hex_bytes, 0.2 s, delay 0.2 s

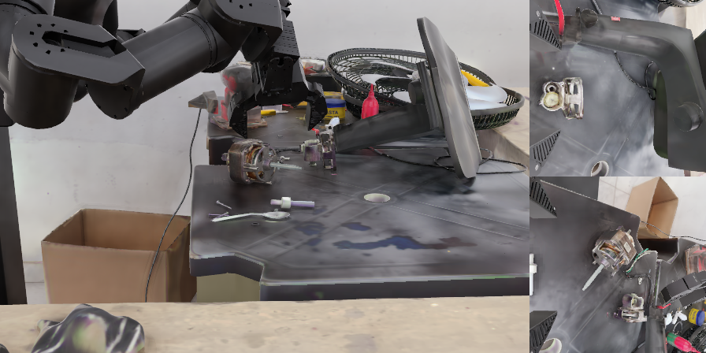R 21 291 1193, -2 72 69, 99 -10 13, 103. L 76 295 1476, 63 77 -5, -6 -1 -100, 89. Camera 428, 0 30 95, 100 0 0

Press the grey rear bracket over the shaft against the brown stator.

8BF7FF8F89307F36F00C781481684281879F7E532F
